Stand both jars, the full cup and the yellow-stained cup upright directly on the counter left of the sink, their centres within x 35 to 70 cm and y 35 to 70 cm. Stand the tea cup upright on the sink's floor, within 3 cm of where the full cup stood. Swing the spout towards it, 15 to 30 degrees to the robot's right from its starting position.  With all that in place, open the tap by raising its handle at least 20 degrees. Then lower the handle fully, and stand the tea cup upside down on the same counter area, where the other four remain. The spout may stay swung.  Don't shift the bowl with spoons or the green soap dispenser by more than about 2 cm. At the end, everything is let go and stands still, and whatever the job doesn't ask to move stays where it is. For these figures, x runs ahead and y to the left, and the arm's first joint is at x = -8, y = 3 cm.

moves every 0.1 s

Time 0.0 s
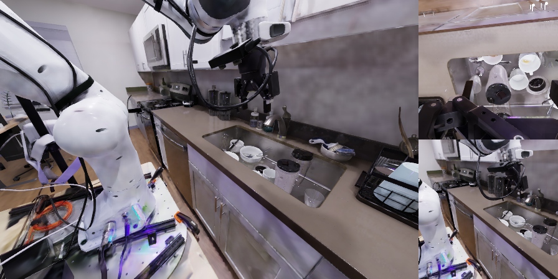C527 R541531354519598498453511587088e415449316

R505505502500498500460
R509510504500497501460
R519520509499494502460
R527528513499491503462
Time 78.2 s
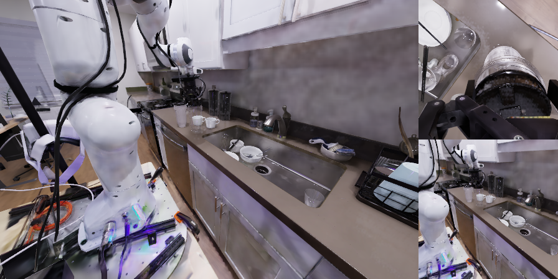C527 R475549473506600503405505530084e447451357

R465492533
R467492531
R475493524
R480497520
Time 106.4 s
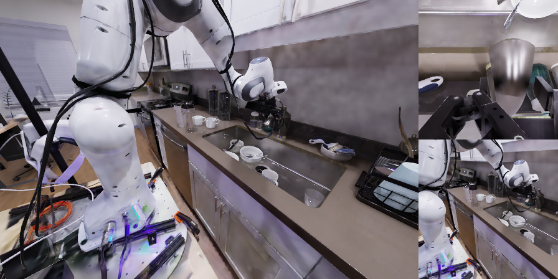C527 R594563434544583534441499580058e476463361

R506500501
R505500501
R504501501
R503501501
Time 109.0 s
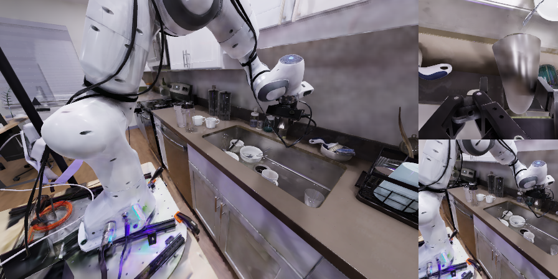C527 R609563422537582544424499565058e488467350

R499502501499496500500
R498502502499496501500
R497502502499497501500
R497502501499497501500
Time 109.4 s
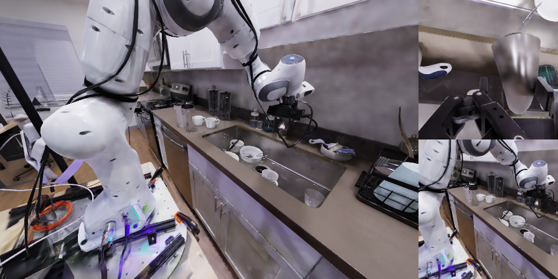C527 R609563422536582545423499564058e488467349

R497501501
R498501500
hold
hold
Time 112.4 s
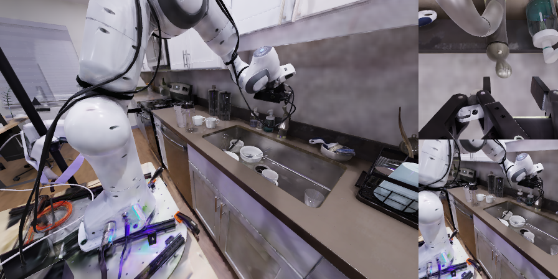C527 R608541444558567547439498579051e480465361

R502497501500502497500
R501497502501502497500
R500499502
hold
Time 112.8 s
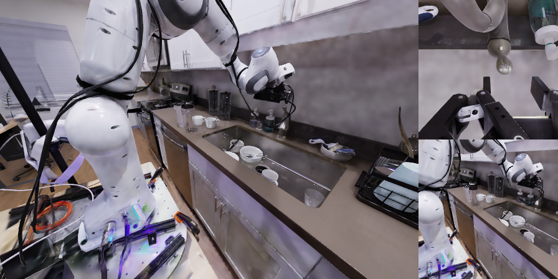C527 R609540445561565546440499580051e480465361

hold
R498501498
R498500498
R498500498
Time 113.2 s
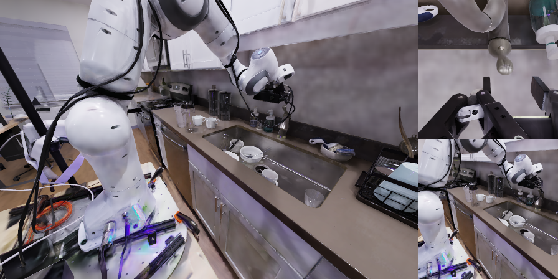C527 R609540445561564546440499580051e480466361

R498499498
R498499499
R498499499
R498499499
R498499499
R498498499
R498498499
R498498499
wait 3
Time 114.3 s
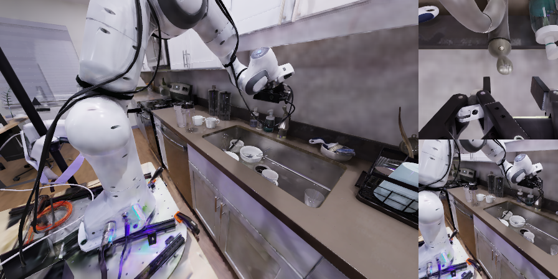C527 R608540444561564546440499580051e480465361

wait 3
R505505504
R509509507
R515516511
R521521515
R522518516
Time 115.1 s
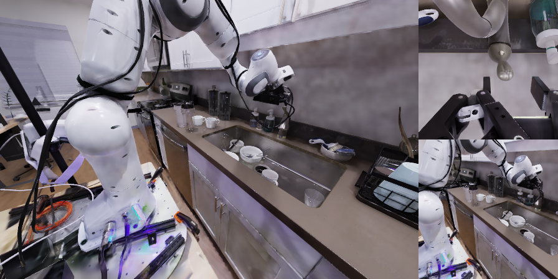C527 R609543445561565546440500580051e481467362

R524517517
R524515517
R523513516
R522512515
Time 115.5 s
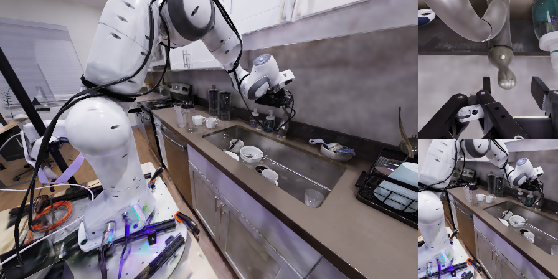C527 R613547448561565546440500580051e484471364

R519510513
R518509512
R518509512
R517509511
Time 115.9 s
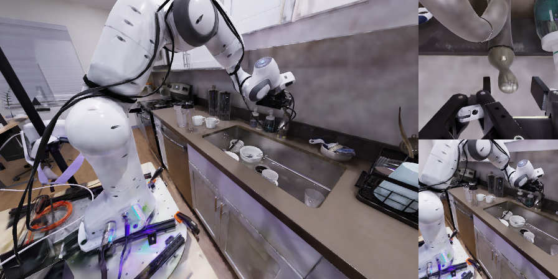C527 R615549449561565546440500580051e486473366

R517510511
R516509510
R514507508
R512505507
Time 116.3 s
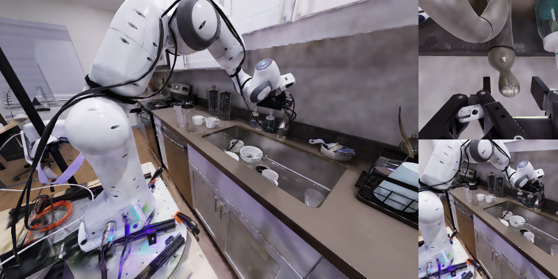C527 R616550451561564546440500580051e487475367

R511504506
R510504506
R510504505500501501460
R509503505500501501460
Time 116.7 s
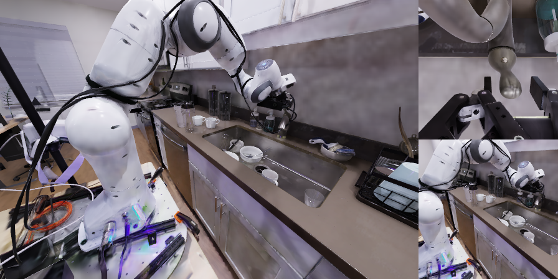C527 R617551451561565546440499580045e488476367

R507502504500500500460
R504500504500500500465
R502499502500500500474
R501499501500500500478
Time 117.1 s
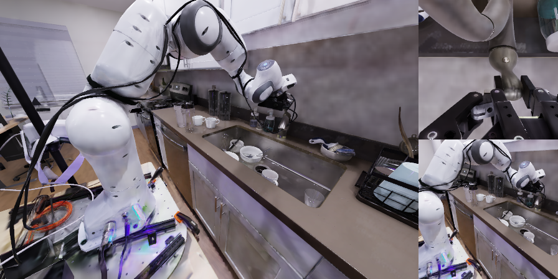C527 R619551452561565545440499580027e489478368

R501499501500500500478
R501499501500500499478
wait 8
R506495503
R511491506
R517487509
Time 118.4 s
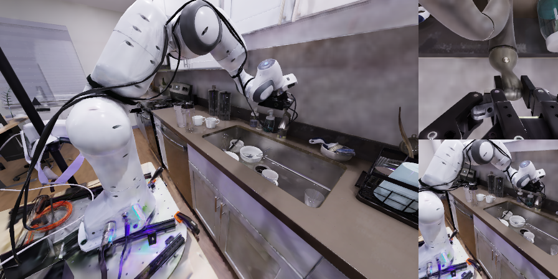C527 R619551452560567545440499580027e489478369

R522484512
R522485512
R523486512502501497490
R522488512503501497490
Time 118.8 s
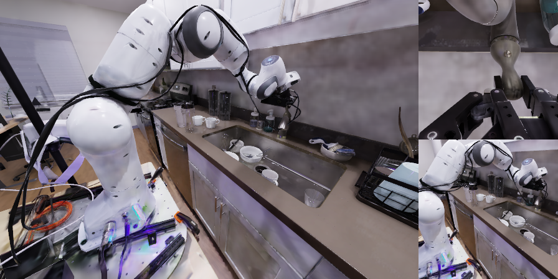C527 R623548454559567545440500580027e490480370

R520489511503501498490
R518491511502501498490
R518492510502501497490
R517492510503501497490
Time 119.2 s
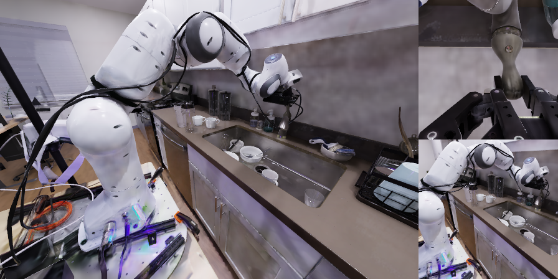C527 R626547456559568545440500580027e491483371

R517493510503501497490
R517493509503501497490
R515494508503501497490
R513495507503501498490
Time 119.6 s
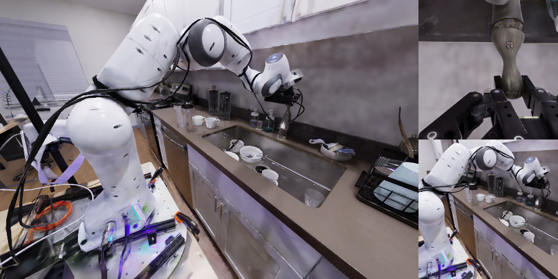C527 R628546457559567545439500579027e493485372

R511495505502502498490
R509496504502502498490
R508496503502501498490
R508496503502501498490
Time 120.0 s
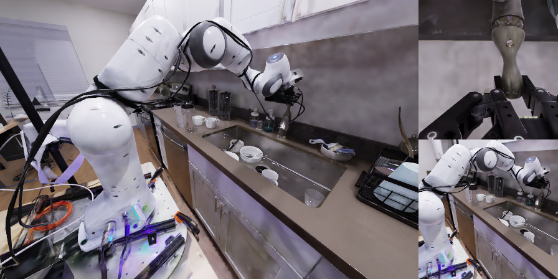C527 R629546458559567545440500580027e493487372

R507497502502501498490
R507497502502501498490
R507497502502501498490
R507497502502501498490
R501499498502501498490
R495502495502501498490
R486506490502501498490
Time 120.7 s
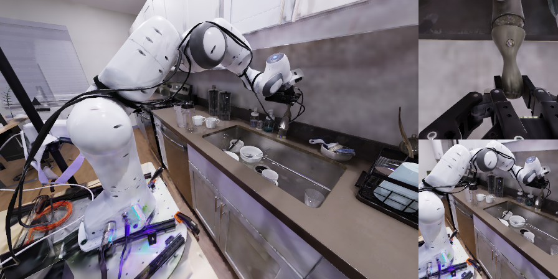C527 R629546458559567545440500580027e493487372

R477510485502501498490
R469515481
R463520478
R465520479
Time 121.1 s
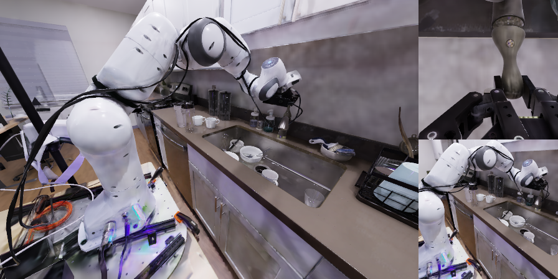C527 R627546457564562546441501581027e492484372

R462524477498499504490
R461526477498499505490
R462527477497498505490
R463528478497498505490
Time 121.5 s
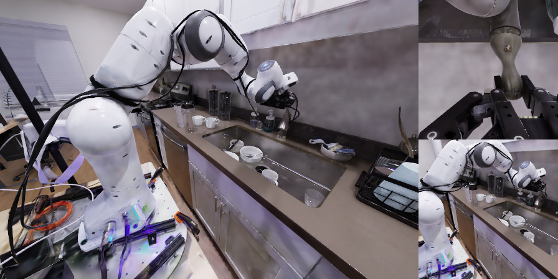C527 R623548455565561546442500581027e491481370

R465528479497498505490
R468526481497498505490
R470526481497498505490
R470526481496498505490
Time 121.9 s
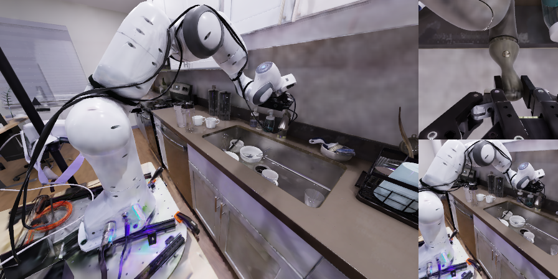C527 R620550453564561547442499581027e490479369

R472524482496498505490
R472525482496498505490
R472525482497498505490
R473524483497498504490
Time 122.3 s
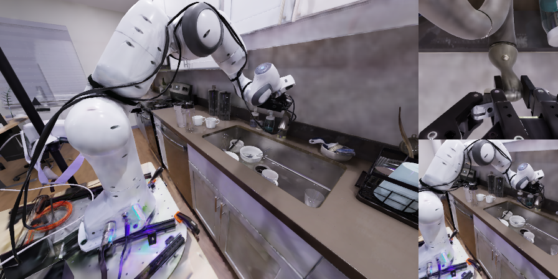C527 R619551453564561547441499581027e490478368

R475523484497498504490
R476521484497498504490
R477520485497499505490
R478520485497499504490
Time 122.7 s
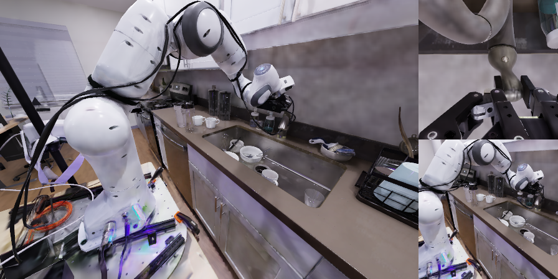C527 R618552452564561547441499581027e490478368

R478520485497499504490
R478520485497499504490
R478520485497499504490
R479518486497499504523
R481517487497499504523
R481517487497499504523
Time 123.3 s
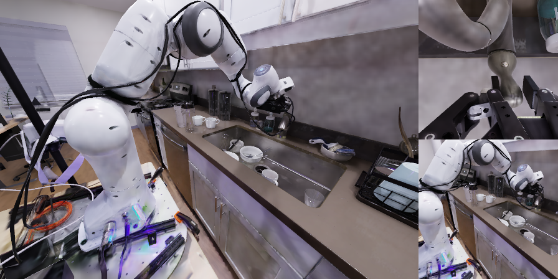C527 R617554452563563546441499581037e490478368

R483511488497499503517
R483496488498499502508
R481486486
R474472480
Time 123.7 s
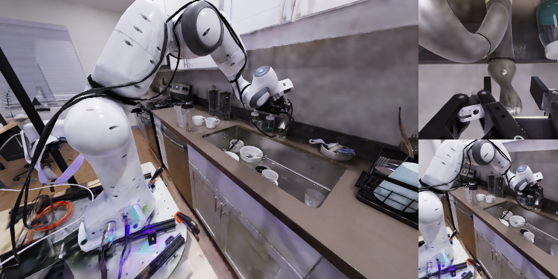C527 R616555451562563546441499581050e489477367

R467461474
R463460463500502505500
R462463453501505508500
R464473453501506509500
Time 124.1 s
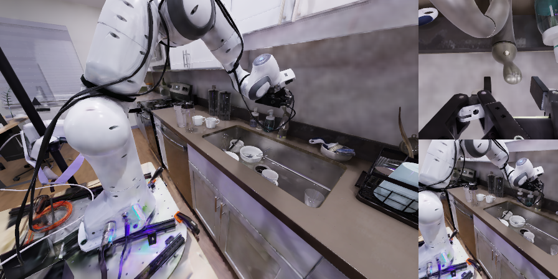C527 R613544445562564545443497582050e483469363

R470488448503510513500
R474501445505514515500
R478507456504512513500
R480510455505513514500
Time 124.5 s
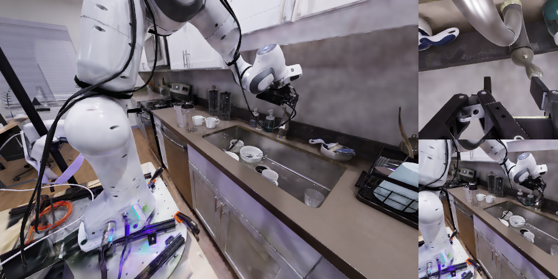C527 R611542432560570540454489588050e478463358

R481511455507514515500
R482508463506512513500
R483507459506513514500
R483508456507514515500
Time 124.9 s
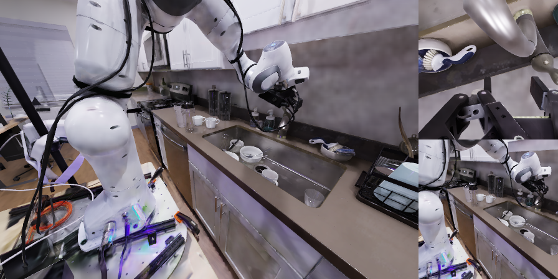C527 R611546421556575536468480593050e477462356

R482506464506512513500
R482508461507513514500
R482511459508515516500
R482516456510517518500
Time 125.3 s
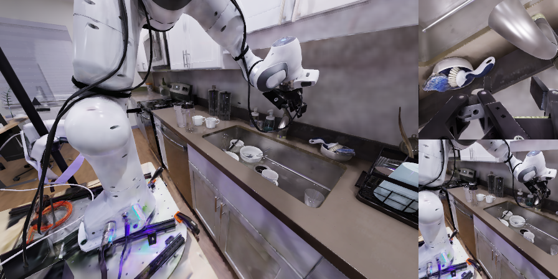C527 R612549410551580532485472595050e477461354

R483519454510519518500
R482522457510519519500
R481524461510520519500
R481527466511520519488
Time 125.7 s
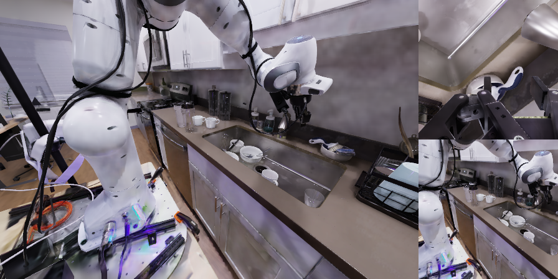C527 R611556397542586529510464593049e478461352

R482530469511520519488
R483535473511520518490
R485539476510520518500
R486542480510520518500
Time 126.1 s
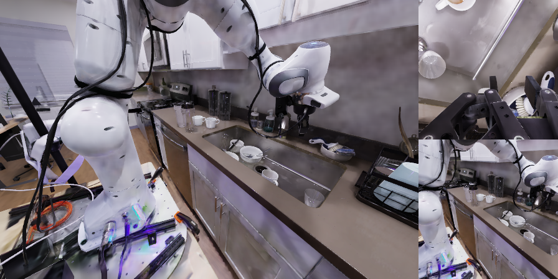C527 R608565388532590528535461585038e481462351

R486543484511520519500
R487545488511520518500
R488546491511520518500
R491533496509515513500
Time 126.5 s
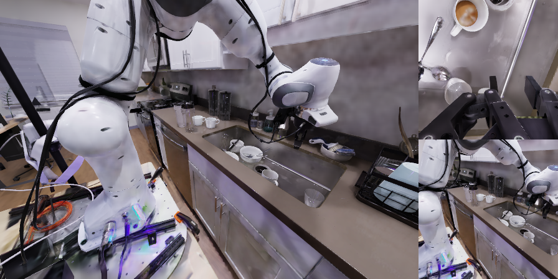C527 R604579383521593530557463574038e486466351

R491533498509515513500
R490535500509516513500
R491528501508513511500
R490533500509514512500
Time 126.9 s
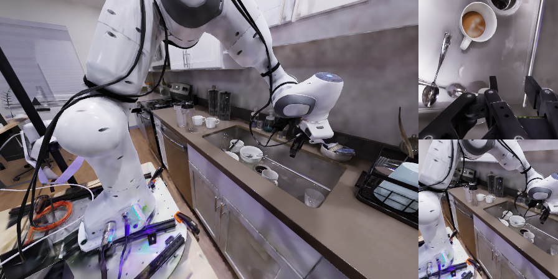C527 R603589382515594532570468563038e491471352

R489537500510516514500
R491529501509513511500
R491533501510515512500
R490536502510516514500
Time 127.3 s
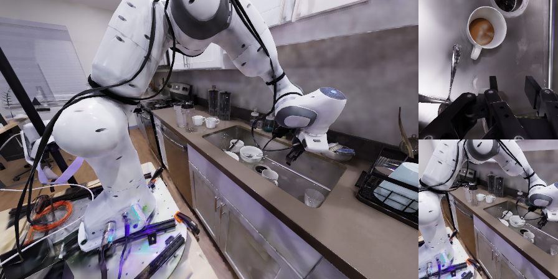C527 R600600380508593535582474551038e495476353

R491528503510514511500
R492532502510515512500
R491536502511517513500
R492528503509514511500
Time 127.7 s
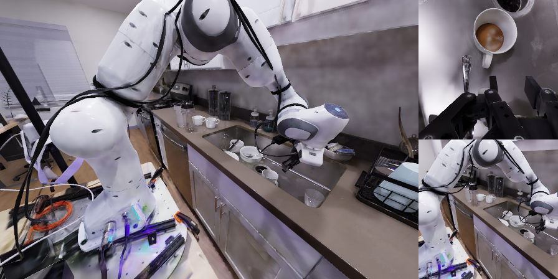C527 R598610379502592539591482538038e500482352

R492530502509514512500
R493529504510515512500
R493527505510515511500
R494525504509514510500
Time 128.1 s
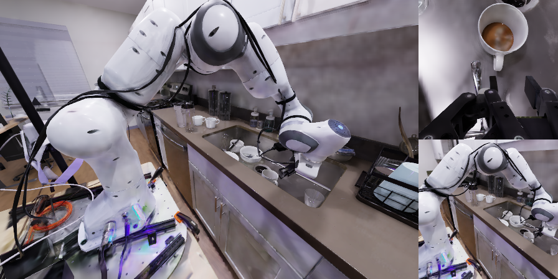C527 R596620377497590543596491526038e504488351

R495521504508512508500
R496516505508510507500
R497511506508509506500
R497508507508508505500
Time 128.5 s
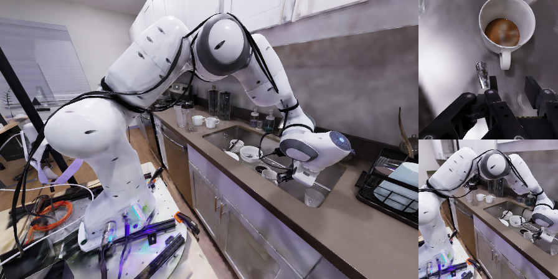C527 R595626376495589545598497519038e507493350

R498503507507507504500
R498503507506506503500
R497503506506506503500
R496504506507507504500
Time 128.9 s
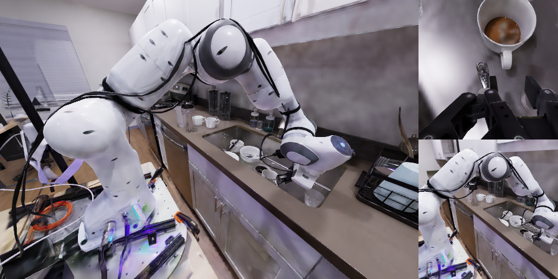C527 R594629376494588547599499515038e508495349

R496504506507507504500
R497501506506506503500
R498499506506505501500
R499496507505504501500
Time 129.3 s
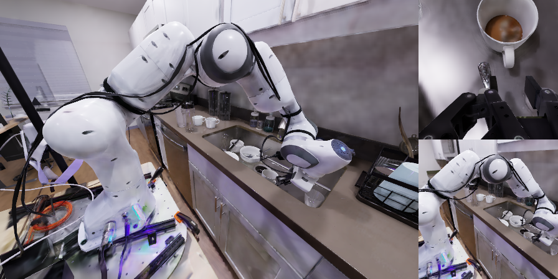C527 R594630376493588548599501513038e509496349

R498495507505503501500
R498495507505503500500
R498496507505503501500
R497496505504503500500
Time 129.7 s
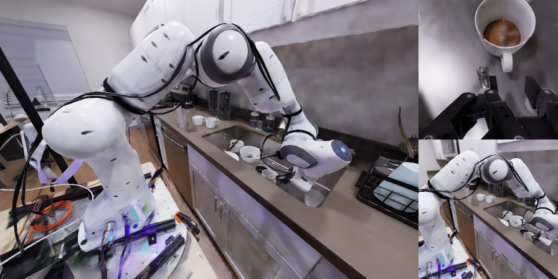C527 R594630378493586550599501511038e509496348

R497497502503502500500
R497497500
R496498500
R496498500
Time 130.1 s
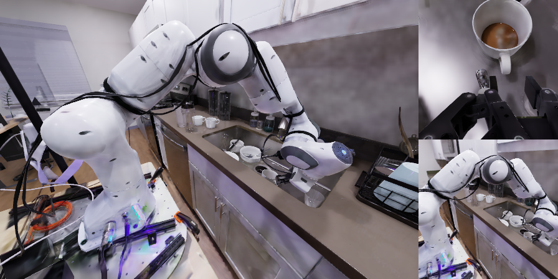C527 R595630378494585552600502509038e510496347

R496498500
R497497500
R498497499
R499497499
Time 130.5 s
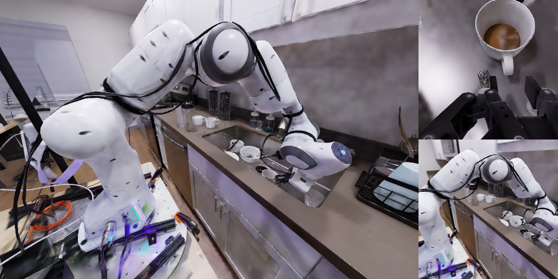C527 R594630378494585552600501510038e509496347

hold
hold
hold
hold
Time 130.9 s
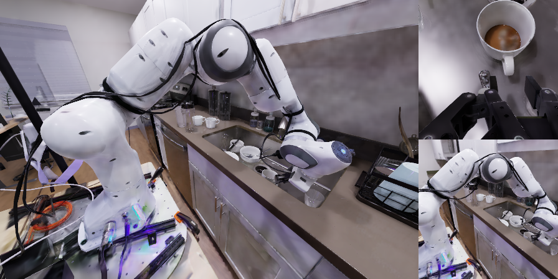C527 R593629378494585552600501510038e509495347

R501502500
R501502500
R501502500
R501502500
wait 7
R502506503500497500500
R503511507500495501500
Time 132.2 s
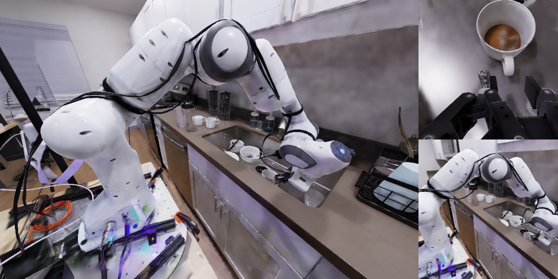C527 R593629378494585552599501510038e509495348

R503520513500494501500
R504525517500493501500
R504523515500494501500
R504523514500495501500
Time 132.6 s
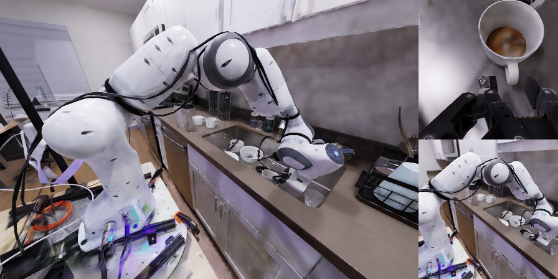C527 R593634382492585552599501514038e510499349

R504520511500496501500
R505518509
R505516508
R505513506
